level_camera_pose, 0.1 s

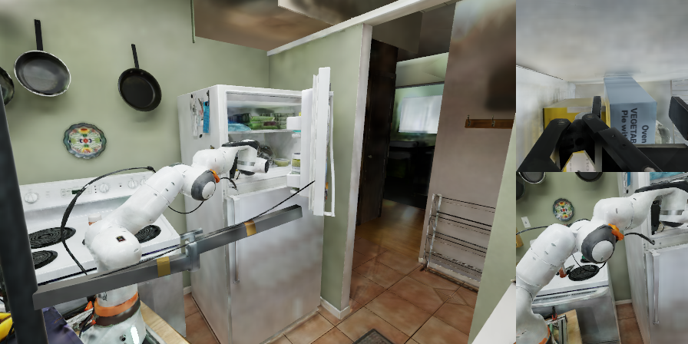R -238 228 1466, -83 -3 56, 4 -100 1, 67. Camera 587, 0 20 98, 100 0 0
R441557616417497556504400501067

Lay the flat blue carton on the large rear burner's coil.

R440556616417496556504400500068
